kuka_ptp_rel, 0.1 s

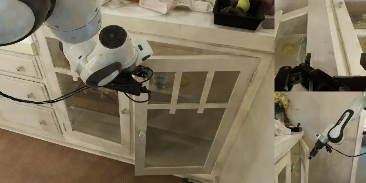R joints -35 50 34 -119 -8 190 -36, 677 34 -175, 49 29 -82, -47 88 4, 87. Camera 188 -477 404, 51 52 -69, 71 -70 0

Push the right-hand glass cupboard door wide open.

PTP_REL {A1 6.67, A2 -1.60, A3 -5.01, A4 0.62, A5 4.49, A6 -0.89, A7 2.81}
GRIP(88.2)
